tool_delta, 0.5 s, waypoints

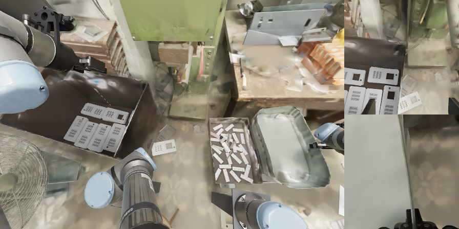R 688 795 186, -12 97 21, 99 13 -3, 6. L -308 330 361, 8 87 48, 99 0 -15, 88. Camera 760, -8 88 46, 100 9 0

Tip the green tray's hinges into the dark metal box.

R494499523500500501494
